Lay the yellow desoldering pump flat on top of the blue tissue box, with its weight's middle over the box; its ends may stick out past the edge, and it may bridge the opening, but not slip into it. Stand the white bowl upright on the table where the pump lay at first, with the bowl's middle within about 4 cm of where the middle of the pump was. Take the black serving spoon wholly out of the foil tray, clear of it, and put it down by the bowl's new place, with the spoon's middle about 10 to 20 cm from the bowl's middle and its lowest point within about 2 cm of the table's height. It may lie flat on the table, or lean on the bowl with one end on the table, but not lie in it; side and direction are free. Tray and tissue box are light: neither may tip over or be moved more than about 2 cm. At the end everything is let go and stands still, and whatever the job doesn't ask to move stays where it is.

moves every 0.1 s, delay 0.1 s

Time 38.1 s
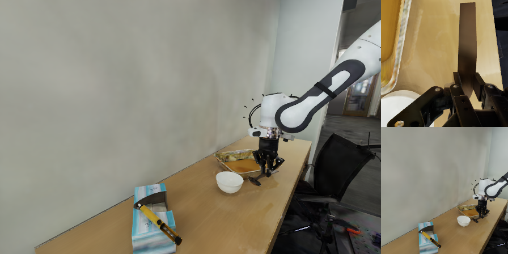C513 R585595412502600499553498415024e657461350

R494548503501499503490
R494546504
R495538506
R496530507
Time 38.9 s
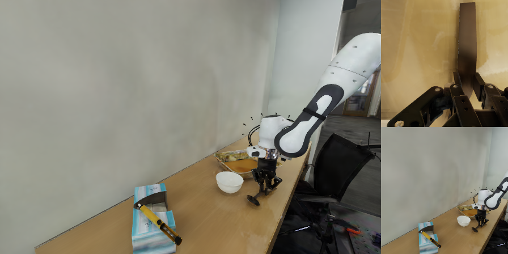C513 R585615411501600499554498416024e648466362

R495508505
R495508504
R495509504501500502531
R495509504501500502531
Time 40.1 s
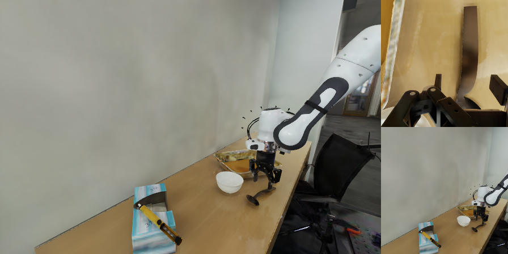C513 R583605414501600501554500416073e652464357

R502431493499499501510
R503456493
R502472493
R501486494
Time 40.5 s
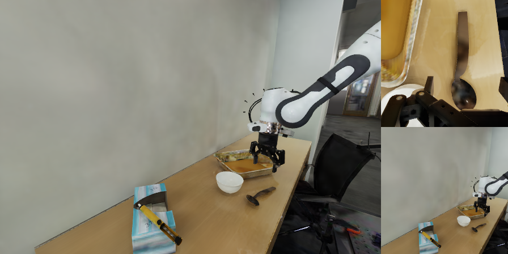C513 R584587414501600502553502415088e659459346

R500494494497498501500
R499496494497498501500
R499496495497498501500
R499496496
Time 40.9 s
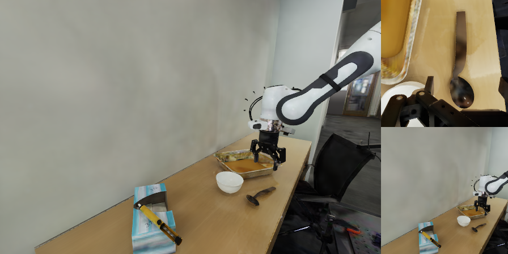C513 R584586413500600501554501416088e660459345

R500495499
R500495500
R500496501
hold
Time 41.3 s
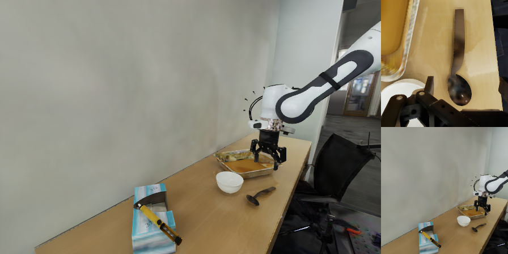C513 R584585412500600500555500416088e661459344

hold
hold
hold
hold
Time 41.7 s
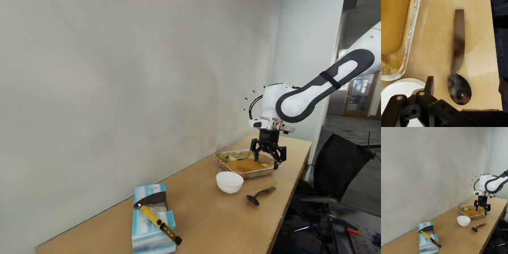C513 R584584412500600500555500416088e661459344

hold
hold
hold
hold
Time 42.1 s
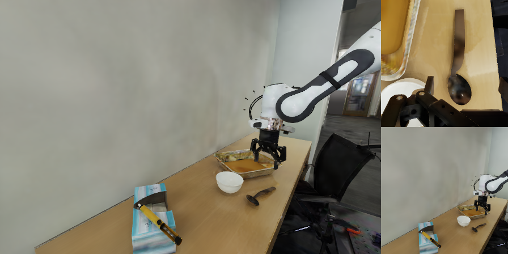C513 R584584412500600500555500416088e661459344

hold
hold
hold
hold
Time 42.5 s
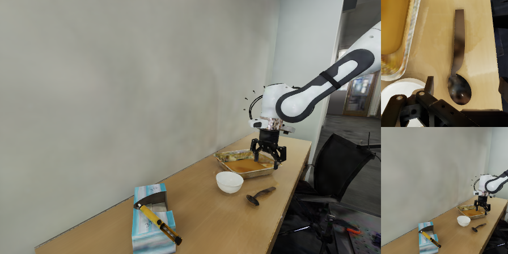C513 R584584412500600500555500416088e661459344

hold
hold
hold
hold
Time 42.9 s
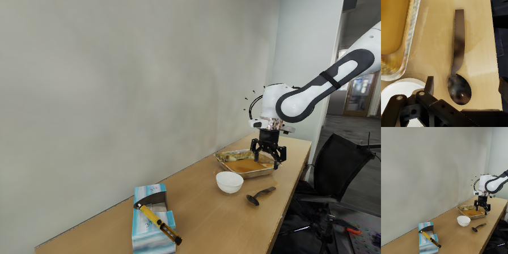C513 R584584412500600500555500416088e661459344

done
